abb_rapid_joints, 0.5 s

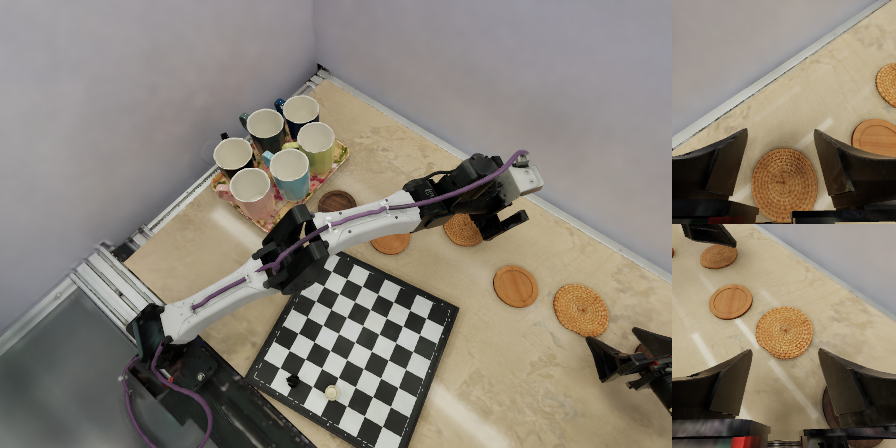R joints -20 129 85 3 -62 -39, 532 -345 65, 62 72 -31, 75 -66 0, 88. L joints -27 163 148 -9 10 6, 641 -49 64, 72 -56 -41, -62 -78 -3, 88. Camera 142 -1 762, 32 27 -91, 62 -78 -1
T_ROB_R: MoveAbsJ [-19.8,128.9,84.8,2.8,-62.3,-38.6], vmax, fine, tool0;
T_ROB_R: g_MoveTo 87.9;
T_ROB_L: MoveAbsJ [-27.1,163.4,148.3,-9.2,9.6,6.2], vmax, fine, tool0;
T_ROB_L: g_MoveTo 87.9;

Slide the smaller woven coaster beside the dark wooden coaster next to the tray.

T_ROB_R: MoveAbsJ [-19.9,128.9,84.8,2.1,-62.0,-38.6], vmax, fine, tool0;
T_ROB_R: g_MoveTo 88.6;
T_ROB_L: MoveAbsJ [-27.1,166.6,149.0,-11.2,11.3,6.5], vmax, fine, tool0;
T_ROB_L: g_MoveTo 88.6;
